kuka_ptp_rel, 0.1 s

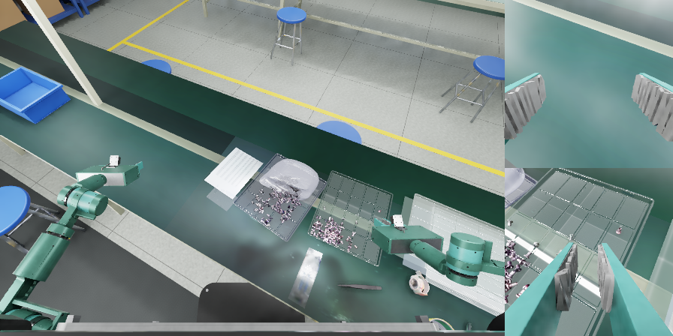R joints -106 36 48 -121 -21 58 88, 355 -436 72, 68 4 -74, 3 -100 -3, 19. L joints 79 88 -92 -80 10 43 -19, 563 454 105, 76 -2 -65, -1 -100 2, 80. Torso joints 35. Base. Camera 61 -2 843, 56 0 -83, 0 -100 0

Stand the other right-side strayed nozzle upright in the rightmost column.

R: PTP_REL {A1 8.58, A2 -1.97, A3 -5.12, A4 0.12, A5 14.95, A6 -0.04, A7 -10.65}
R: GRIP(16.6)
